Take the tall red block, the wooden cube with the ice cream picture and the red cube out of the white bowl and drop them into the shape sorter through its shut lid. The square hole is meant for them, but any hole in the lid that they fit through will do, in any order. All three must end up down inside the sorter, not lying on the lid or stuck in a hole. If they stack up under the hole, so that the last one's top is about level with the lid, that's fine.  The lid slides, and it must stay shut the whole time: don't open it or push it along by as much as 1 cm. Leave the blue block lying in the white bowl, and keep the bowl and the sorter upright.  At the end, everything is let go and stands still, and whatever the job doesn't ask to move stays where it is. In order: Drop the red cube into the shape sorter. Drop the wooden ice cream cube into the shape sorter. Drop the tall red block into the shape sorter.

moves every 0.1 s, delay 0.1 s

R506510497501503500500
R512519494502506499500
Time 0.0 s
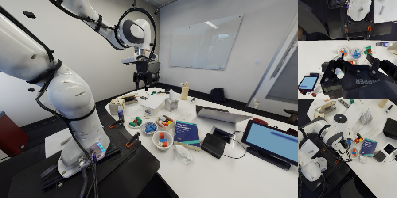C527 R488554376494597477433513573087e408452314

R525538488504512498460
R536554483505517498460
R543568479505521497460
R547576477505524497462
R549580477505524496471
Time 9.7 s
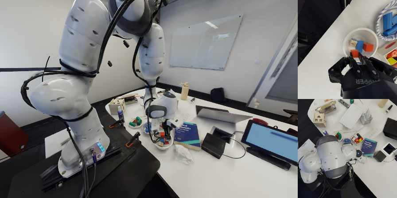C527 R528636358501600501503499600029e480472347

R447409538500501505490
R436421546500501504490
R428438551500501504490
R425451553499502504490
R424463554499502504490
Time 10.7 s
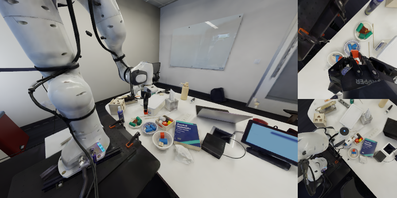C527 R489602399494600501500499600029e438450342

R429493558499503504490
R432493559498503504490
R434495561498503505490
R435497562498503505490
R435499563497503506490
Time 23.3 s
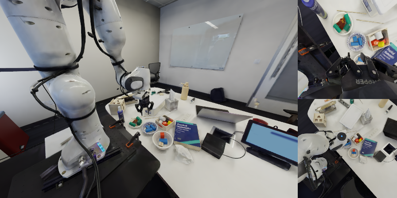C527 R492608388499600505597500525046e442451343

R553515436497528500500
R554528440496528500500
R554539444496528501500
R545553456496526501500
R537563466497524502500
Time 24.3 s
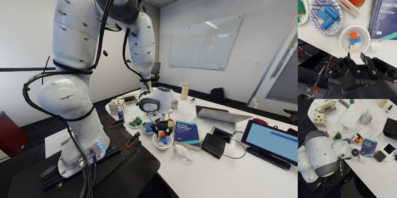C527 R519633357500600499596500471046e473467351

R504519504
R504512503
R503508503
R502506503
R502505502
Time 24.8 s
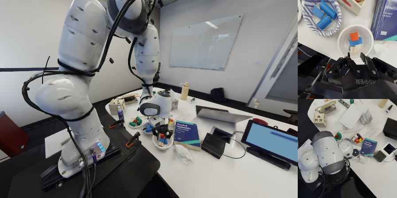C527 R519639357499600499596500471046e479472353

R502505502
R501505502
R501504502
R501504502
R501504502
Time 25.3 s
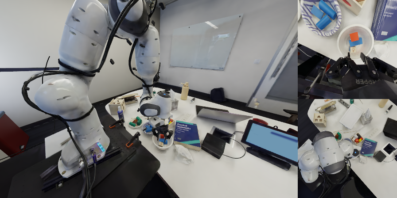C527 R519640357500600499596500471046e480473353

R501503502
R501503502
R501502501
hold
hold
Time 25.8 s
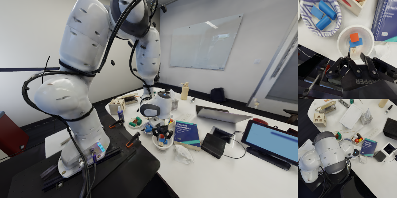C527 R520641358500600500596500471046e481474353

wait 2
R500502500501501502500
R499505500502501505500
R499508500503502507500
R498510500503502509500
R499508501502501508500
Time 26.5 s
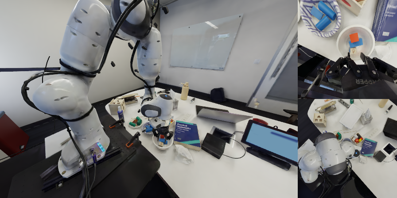C527 R520642358497600501595503470046e482475351

R498508502502501508500
R497509503503501509500
R497509503503502510500
R497509502503502509500
R498509501503501508500
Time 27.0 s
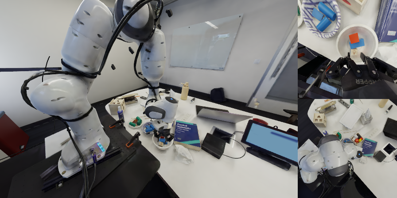C527 R520645358489599504594512469046e485477349

R497509501503501508500
R497508502502501508500
R497507502501501506500
R497506502501500504500
R496506502501500503500
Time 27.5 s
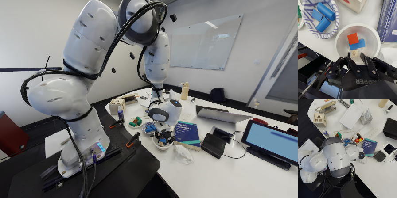C527 R520648358483598506593518467046e488480348

R495505501501500503500
R496504501
R496504500
R497503500
R497503500
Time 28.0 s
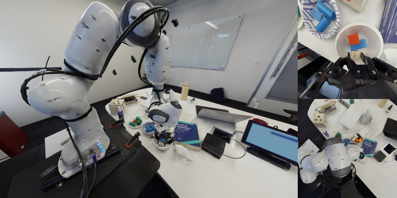C527 R519650359482598507593519468046e489482347

R498503500
R498502500
R498502500
R498502500
R498501500
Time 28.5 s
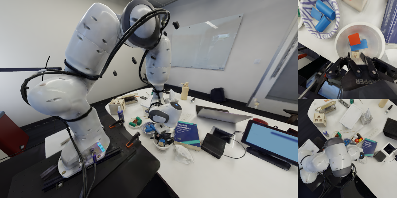C527 R519651359481598507593520468046e490483347

hold
hold
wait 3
R499500500500500501460
R499500500500500501460
R499500500500500501460
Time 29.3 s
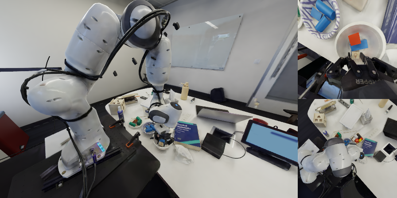C527 R519652359481598507592520468039e490483347

R499500500500500501465
R499499500500500501470
R499499500500500501470
R500499500499500501470
hold
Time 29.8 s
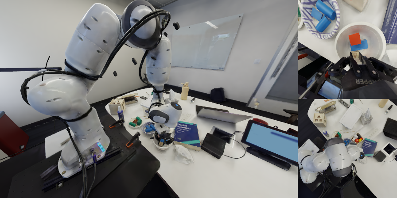C527 R519652359480598507592521468029e490483347

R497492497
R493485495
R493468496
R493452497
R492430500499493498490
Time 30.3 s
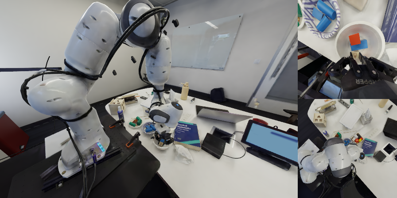C527 R518650358479598507592522467029e488480347

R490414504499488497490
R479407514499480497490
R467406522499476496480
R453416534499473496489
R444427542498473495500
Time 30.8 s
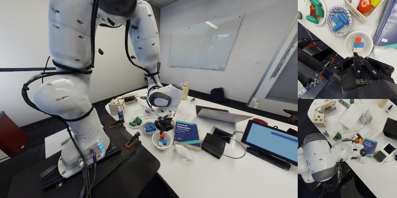C527 R517623363480598504597520486001e469463347

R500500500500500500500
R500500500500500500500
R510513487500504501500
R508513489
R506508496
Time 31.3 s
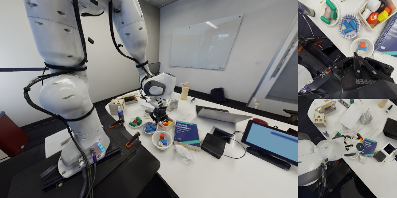C527 R510614369481598502598519497000e457456344

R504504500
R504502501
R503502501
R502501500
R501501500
